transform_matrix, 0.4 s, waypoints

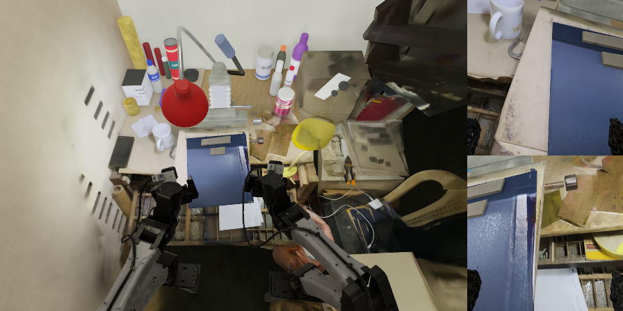R 326 -67 79, 83 22 -51, 12 -97 -23, 93. L 267 223 88, 85 12 -50, 25 -95 20, 93. Camera -92 11 854, 54 3 -84, 9 -100 2
right matrix: 0.546 0.115 0.830 0.326 -0.130 -0.967 0.219 -0.067 0.828 -0.227 -0.513 0.079; gripper: 0.093
left matrix: 0.453 0.252 0.855 0.267 0.302 -0.946 0.118 0.223 0.839 0.205 -0.505 0.088; gripper: 0.093

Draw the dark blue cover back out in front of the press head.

right matrix: 0.529 0.133 0.838 0.318 -0.123 -0.965 0.231 -0.073 0.840 -0.226 -0.494 0.102; gripper: 0.094
left matrix: 0.453 0.236 0.860 0.252 0.294 -0.950 0.106 0.227 0.841 0.205 -0.500 0.105; gripper: 0.094
